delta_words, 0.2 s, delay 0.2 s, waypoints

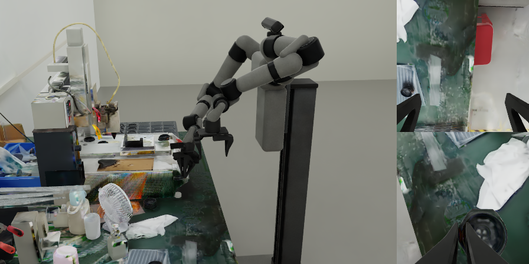R -57 767 1595, -11 67 -73, -90 25 37, 8. L 54 618 1459, 4 100 -1, 99 -4 13, 89. Camera 931, 0 34 94, 100 0 0

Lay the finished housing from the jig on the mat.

R right 40 down 44 near 30 tipaway 6 ccw 5 tipleft 5 close 8 L left 1 tipaway 0 close 1
